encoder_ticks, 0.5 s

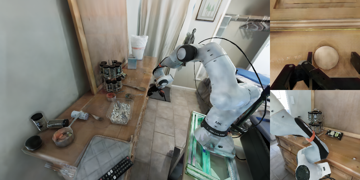R joints -40 54 1 -99 90 150 -134, 563 -375 107, 62 16 -77, -24 97 1, 71. Camera 238 599 817, 37 -75 -55, -88 -47 6
1592,2667,2058,918,3067,3751,523,71

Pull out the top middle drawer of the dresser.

1586,2682,2062,941,3076,3747,510,70
